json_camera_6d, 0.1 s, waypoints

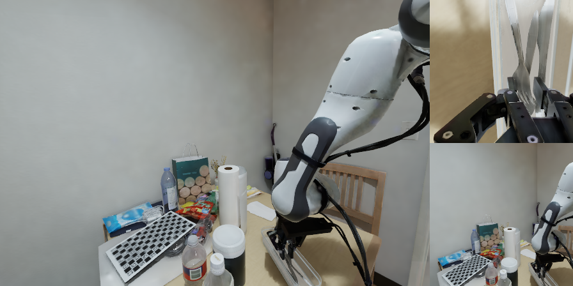R 250 390 557, 5 99 15, -99 6 -12, 27. Camera 510, -4 -99 -15
{"arm": {"position": [0.250, 0.390, 0.557], "rotation": [0.124, 0.143, -0.982, -0.991, 0.063, -0.116], "gripper": 0.027}}

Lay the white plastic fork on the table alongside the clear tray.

{"arm": {"position": [0.251, 0.388, 0.556], "rotation": [0.122, 0.142, -0.982, -0.992, 0.062, -0.114], "gripper": 0.028}}
